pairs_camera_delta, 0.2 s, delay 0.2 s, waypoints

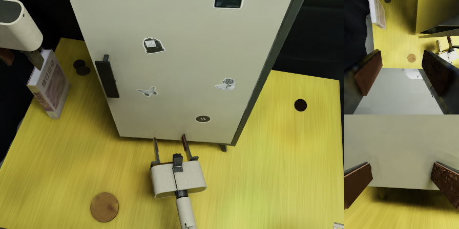R -8 83 994, -20 -83 51, 97 -8 24, 84. L -307 -114 663, 2 34 94, 99 15 -7, 58. Camera 1107, 0 -46 -89

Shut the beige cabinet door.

R: position x=-2 y=-14 z=+7 rotation rx=-0.1 ry=+1.6 rz=+2.9 | L: position x=+0 y=-1 z=+0 rotation rx=+0.0 ry=+0.1 rz=+0.1 grip=+1
